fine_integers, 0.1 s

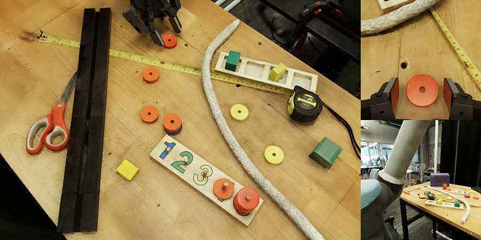R 483 -237 29, -4 61 -79, 100 6 -1, 46. Camera 780 149 538, -30 -35 -89, -75 67 -1
48312,-23750,2853,-17804,-18867,-6000,4607

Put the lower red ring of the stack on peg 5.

48411,-23464,2661,-17796,-18853,-6032,4595
